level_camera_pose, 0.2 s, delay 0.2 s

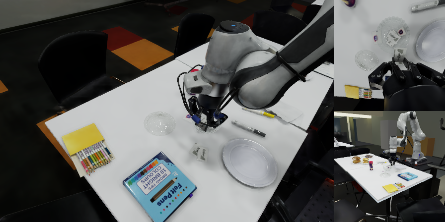R 162 507 441, 1 100 1, 74 0 -67, 38. Camera 597, 5 71 70, 100 -7 0
R541627360501600501574500433038

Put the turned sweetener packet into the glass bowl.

R545624371500600500582500443000
